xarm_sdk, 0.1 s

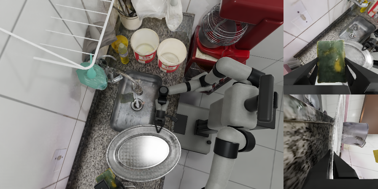R 326 171 35, -9 95 -31, 4 31 95, 4. L 506 456 360, 46 -40 -79, -69 -73 -4, 65. Camera 401 246 1197, 7 -24 -97, -97 -22 -1
right.set_servo_cartesian([325.9, 171.3, 35.1, 108.0, -3.7, -175.6])
right.set_gripper_position(35)
left.set_servo_cartesian([506.0, 456.0, 359.9, -177.3, -37.4, -45.1])
left.set_gripper_position(610)

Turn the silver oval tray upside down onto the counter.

right.set_servo_cartesian([326.9, 169.2, 34.1, 108.5, -3.4, -175.6])
right.set_gripper_position(0)
left.set_servo_cartesian([507.2, 453.8, 365.7, -176.3, -37.6, -45.8])
left.set_gripper_position(569)
